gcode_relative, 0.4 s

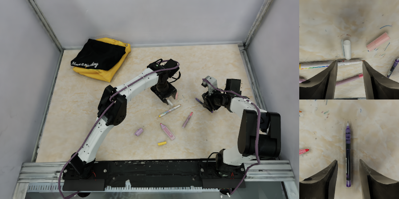R 322 -278 43, 53 47 -71, 67 -75 0, 34. L 349 -90 41, 12 -15 -98, 60 -78 19, 38. Camera -162 -26 962, 49 4 -87, 0 -100 -4

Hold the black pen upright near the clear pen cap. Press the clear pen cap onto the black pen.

T1 G91 G1 X1.2 Y-0.5 Z-17.6 A0.0 B0.0 C0.0 S33.2
T2 G91 G1 X-0.1 Y1.0 Z-20.1 A-0.2 B0.1 C1.3 S38.0
